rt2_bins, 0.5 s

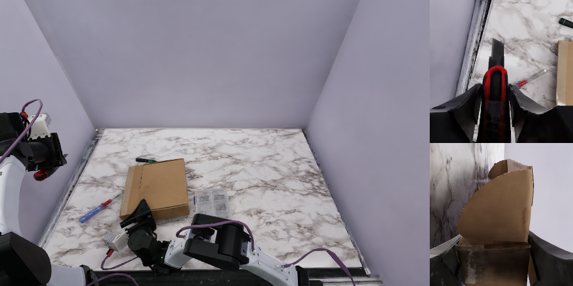R 263 197 67, 84 52 -14, 15 3 99, 59. L 330 448 269, 70 18 -69, 25 -97 0, 32. Camera -126 -44 816, 70 -3 -71, -2 -100 2

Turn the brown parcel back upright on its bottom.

0 129 126 130 129 126 125 174 128 128 128 128 128 128 255
